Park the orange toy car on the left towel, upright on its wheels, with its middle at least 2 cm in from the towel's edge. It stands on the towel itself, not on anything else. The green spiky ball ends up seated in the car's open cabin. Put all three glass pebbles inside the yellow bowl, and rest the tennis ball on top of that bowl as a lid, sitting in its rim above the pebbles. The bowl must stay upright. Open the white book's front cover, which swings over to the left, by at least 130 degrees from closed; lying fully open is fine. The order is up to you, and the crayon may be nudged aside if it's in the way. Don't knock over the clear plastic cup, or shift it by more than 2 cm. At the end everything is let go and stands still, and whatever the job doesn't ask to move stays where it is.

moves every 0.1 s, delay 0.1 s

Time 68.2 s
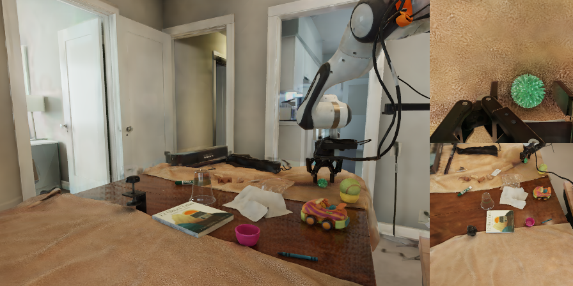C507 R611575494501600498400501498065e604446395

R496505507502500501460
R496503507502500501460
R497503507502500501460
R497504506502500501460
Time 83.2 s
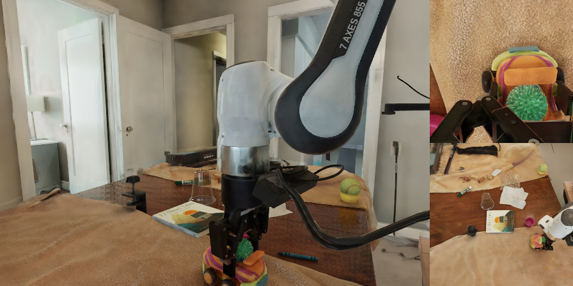C507 R510571353500600500431500428077e587420343

R500500499500500500516
R500492500500500500507
R499484501
R499466502
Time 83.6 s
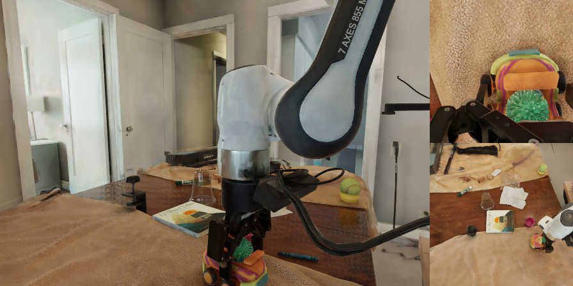C507 R510572353500600500431500428088e588420342

R501449502499500500500
R501441523496499503480
R500439545492498507480
R500454569490497509472
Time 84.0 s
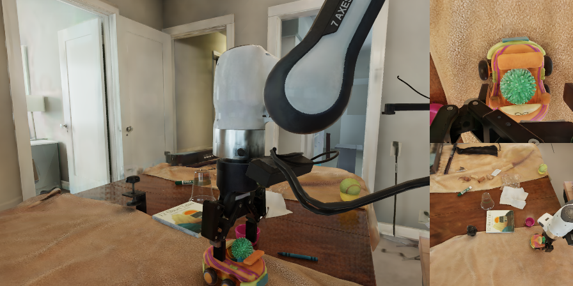C507 R507560357496600496430495429076e593418341

R499470582490496509481
R497486586489496508481
R493497584489495508490
R488505581488495508482
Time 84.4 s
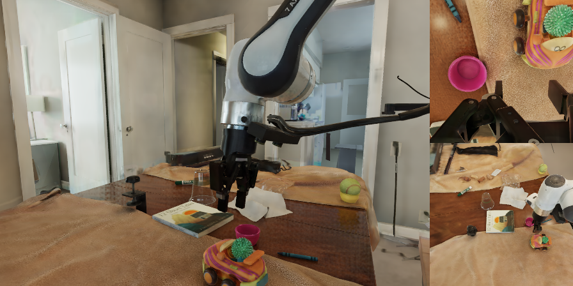C507 R507553383487598488432482429048e597417346

R484511581488495509490
R481516581487495509483
R480519582487495510492
R479523582487495510493
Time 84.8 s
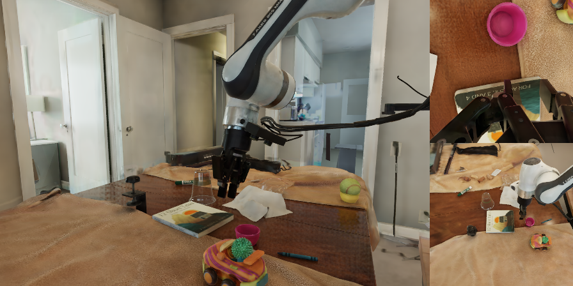C507 R505556408479595478435470430030e591424360

R478525581487495511500
R478529569487496511500
R479532558487496512500
R482529536490496510500
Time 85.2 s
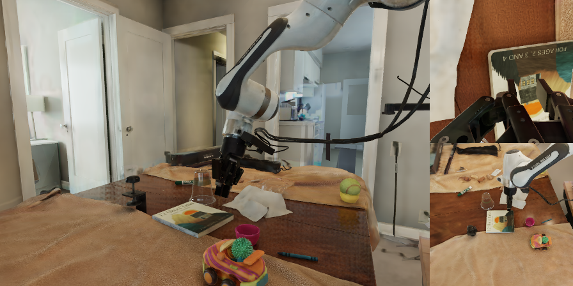C507 R503565430473591468439458433030e586437376

R484523519493497508500
R485511506496497506500
R487499499497497504500
R489491498498498504500
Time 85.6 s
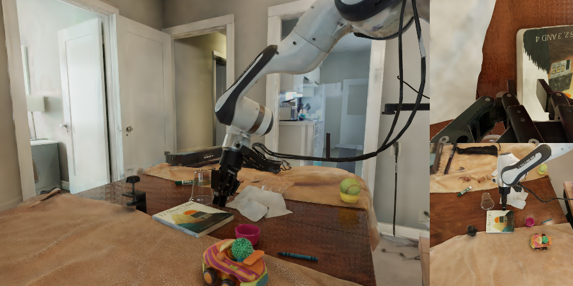C507 R501574435470588464441453434030e583446385

R493488499498498504500
R495489498498498503500
R497491497498498503500
R498492498498499503500
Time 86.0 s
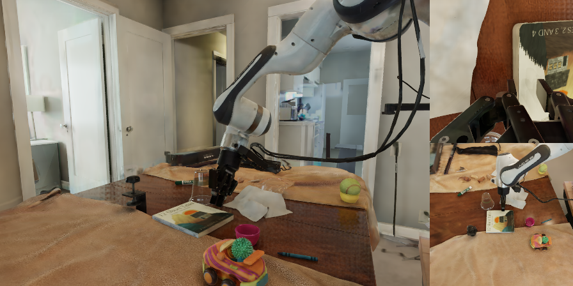C507 R499572435469587463443451434030e583447385

R499494499
R501496499
R501497499
R501498499
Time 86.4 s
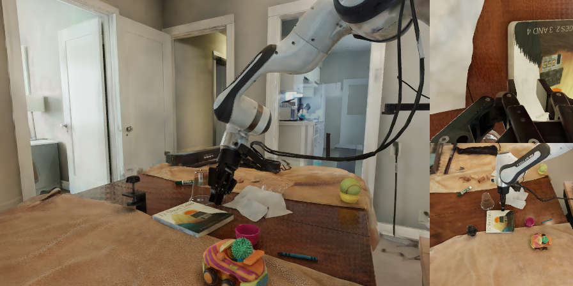C507 R499572435467586462444450434030e584447385

R501499498
R501499499
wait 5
R502500499
R502500499
R502500499
R501500499
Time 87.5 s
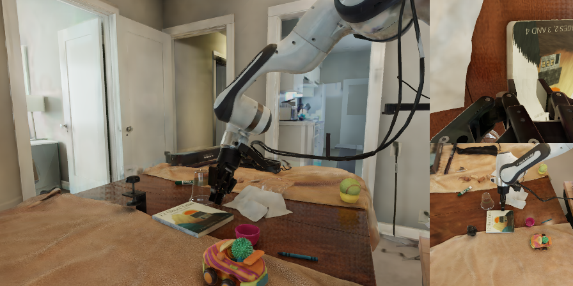C507 R499571435467586462444449434030e584446385

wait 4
R500504501500499499500
R499508502
R499511502
R498515503500498499500
R497516503
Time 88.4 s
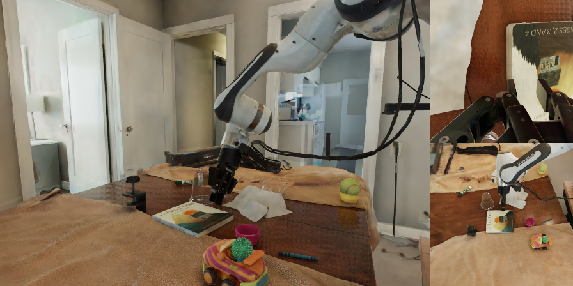C507 R499571435467586461444449434030e584446385

R496516503
R495514503
R493512503
R492510503
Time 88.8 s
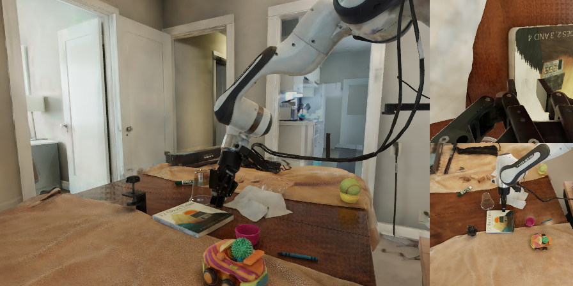C507 R500573434468586460444449435030e584447386

R492509504
R493509505
R493509505
R493509506
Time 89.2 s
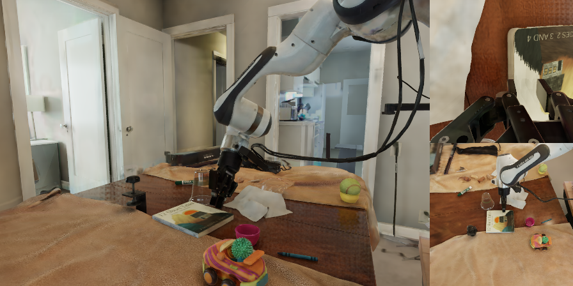C507 R499574433468586460444449434030e583448386

R493509506
R494508506
R495507505
R498505504
R499502503
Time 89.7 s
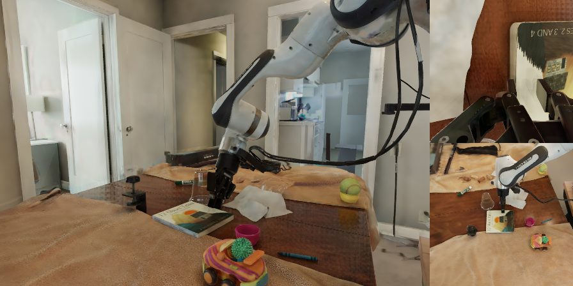C507 R498576434468586461445449433030e582449387

R501500502
R501498501
R502498500
R502499499
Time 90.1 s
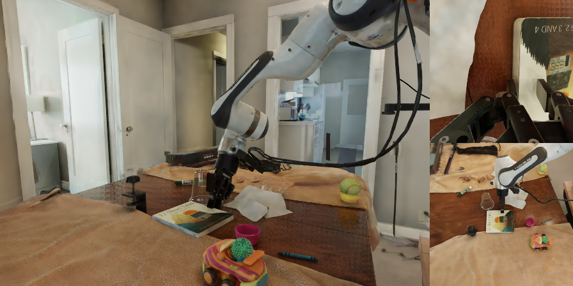C507 R497576435469587461445450433030e582450387

R502499499
R502499498
R501499498
R501499498
R501499498
R502499498
R502499499
R502499499
R502499498
R501499498
R501499498
R500497497
R498496495
R497495494
R495495493
R495495493
R495495493
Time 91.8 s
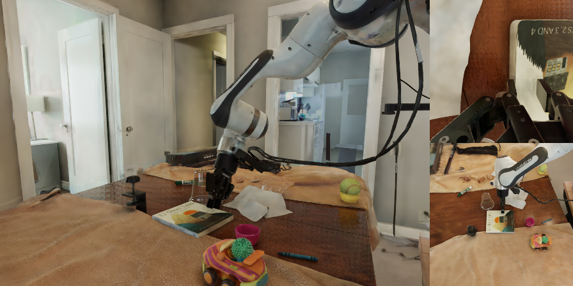C507 R497575434469587461446450432030e582449386

R495492494
R494490494
R494488494
R493486494
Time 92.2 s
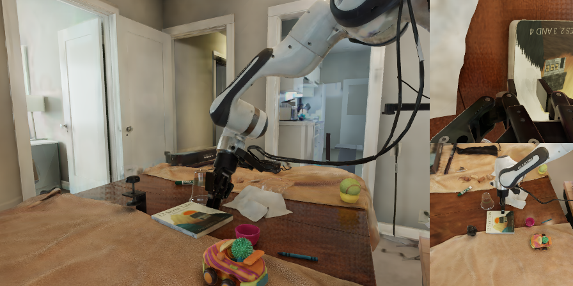C507 R496574433469587461446450432030e582448385

R493486493
R493486492
R493486491
R493486491
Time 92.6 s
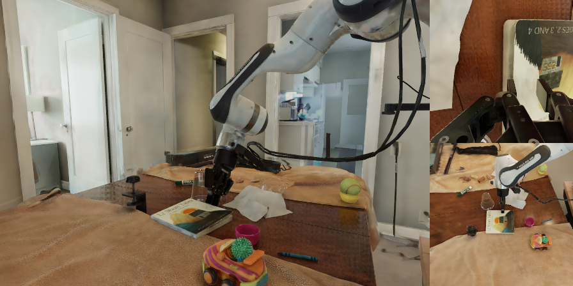C507 R496571433469587462446451432030e582446384

R493486491
R493486490
R498490496
R504494504
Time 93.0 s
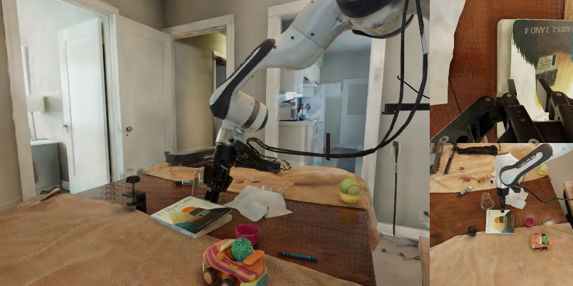C507 R495568432469587462446451432030e583445383

R508502508
R510509510
R507516507
R503523504
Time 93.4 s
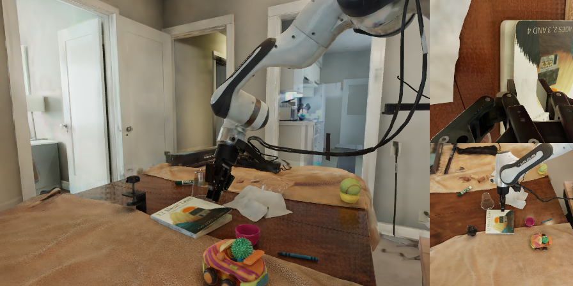C507 R498569434469587462444451433030e583445384

R500520502
R498515503
R496509506
R495505507
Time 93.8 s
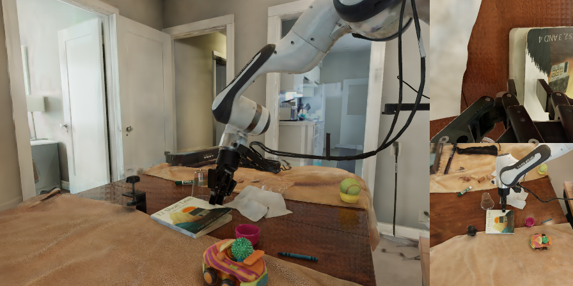C507 R499573433470587461444451433030e583446385

R495504507
R495504507
R495504505
R495503503
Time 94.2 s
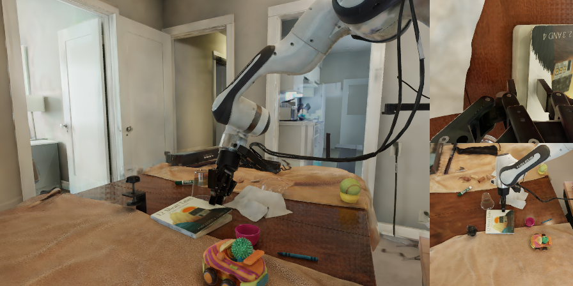C507 R499573435469587461445451433030e582447385

R496501500
R498500499
R499499499
hold
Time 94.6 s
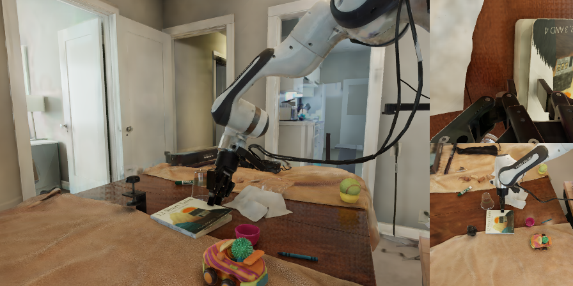C507 R497574435469587461445450433030e582449386

hold
R502499499
R502499499
R502499499
R502499499
R501499499
R501499498
R501499498
R501499498
R501499498
R501499499
R501499499
R501499499
R499498496
R497498494499500501500
R495497491498501502500
R494496489498501502500
R493494489497502502500
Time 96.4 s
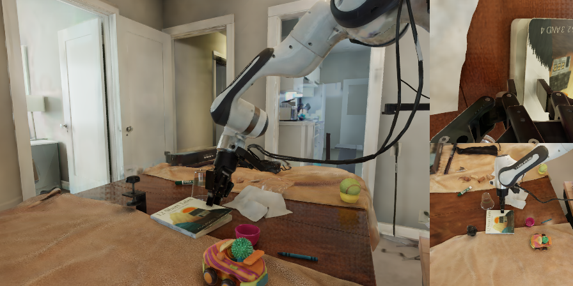C507 R496574433468586460446449433030e582449386

R492492489497502503500
R491490489496503504500
R491488489495503504500
R492481489494502505500
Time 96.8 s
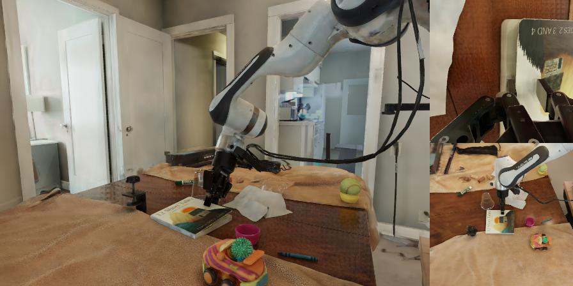C507 R495573431467585459447447434030e583448386

R491475488492502507500
R489467486493501506500
R488462486494501505500
R486458482498500502500
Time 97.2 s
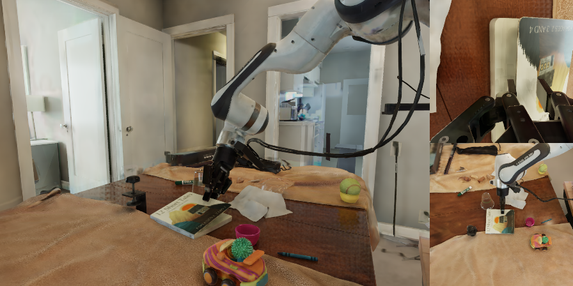C507 R493566430464582455448443437031e584446385

R485456480501501499500
R483454475506501495500
R482453471509501491500
R478455464514501487500
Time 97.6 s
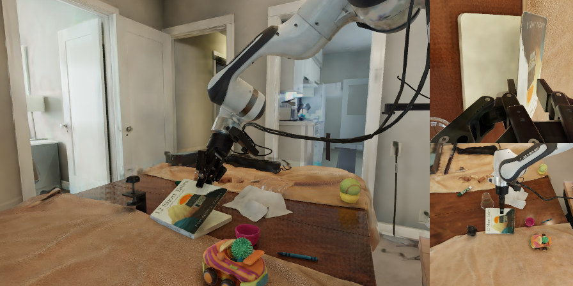C507 R488554425466584458448446434031e584440379

R474458461517502485500
R470466457520503484500
R467473455520503484500
R465483454519503485500
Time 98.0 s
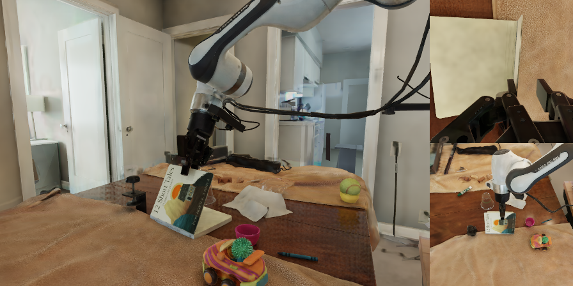C507 R478542411480594474442467426031e581433367

R464491455518503487500
R461502457516503488500
R458509460515503489500
R457520462513503490500
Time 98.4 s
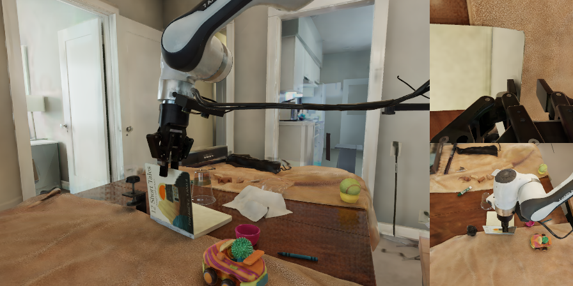C507 R468540395493599491439488422031e575432357

R456530464511503491500
R458539469509503492500
R461544474507503493500
R467543481505503495500
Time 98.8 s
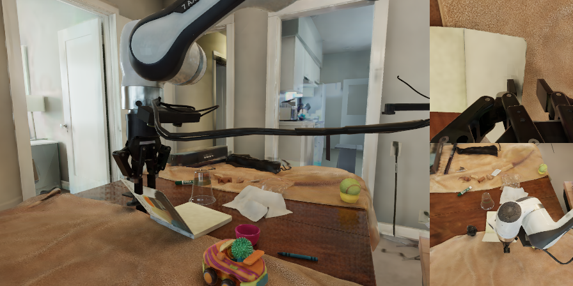C507 R456549380501600501438501422031e565439351

R471541487504502496500
R477533493503502498500
R481527497502502499500
R485517501
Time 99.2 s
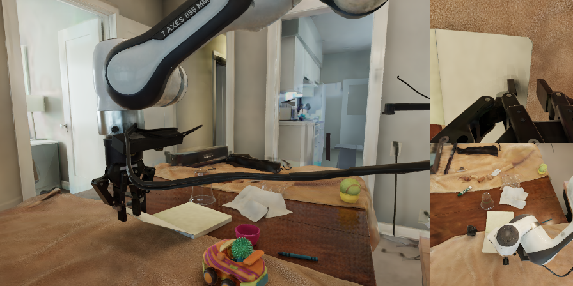C507 R452558376503600502438504422031e559445350

R488511503
R490500504
R491493504
R495476501502502500521
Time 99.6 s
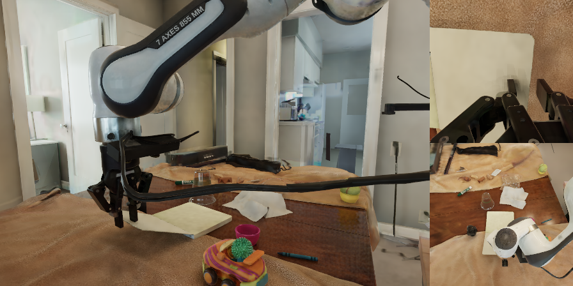C507 R451559376503600503437504422031e558446350

R500462497502502499521
R507449493501502498540
R511442490501501498536
R511451491501501499537
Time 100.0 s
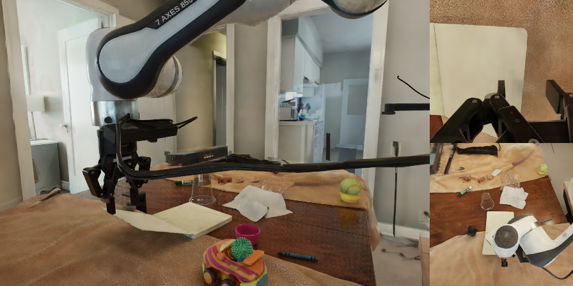C507 R450547376502600504437504422060e560443349

R511464491500502499528
R510483492500502498520
R509496493499502498511
R507502494
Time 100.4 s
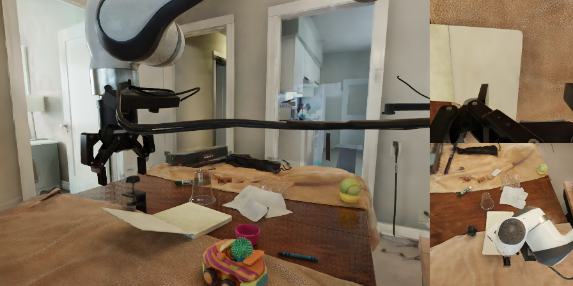C507 R452537375502600505437505422088e564438347

R505503495
R504502495
R503501495
R503501496
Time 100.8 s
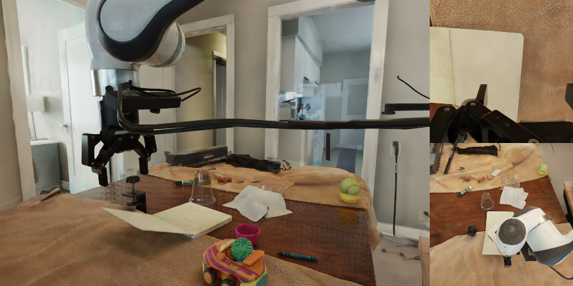C507 R453538375503600504437505423088e564438347

R502500496
R502499498
hold
hold
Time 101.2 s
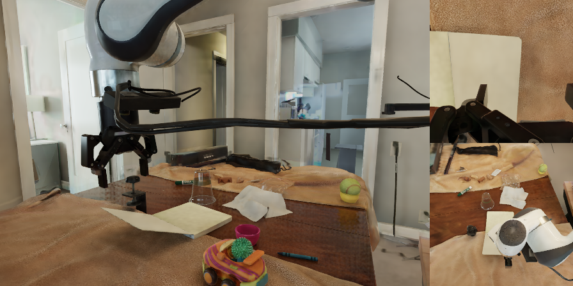C507 R453538373503600504436505423088e564438347

hold
hold
hold
hold
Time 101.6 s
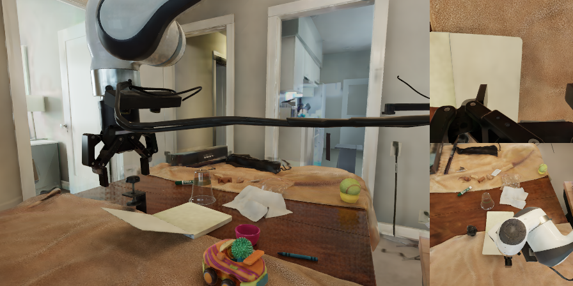C507 R453538374504600504436505423088e564438347

hold
hold
hold
hold
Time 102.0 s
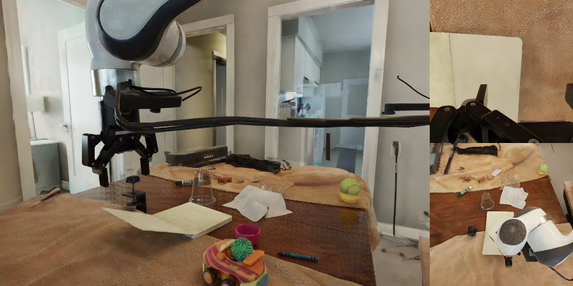C507 R453538374504600504436505423088e564438347

hold
hold
hold
hold
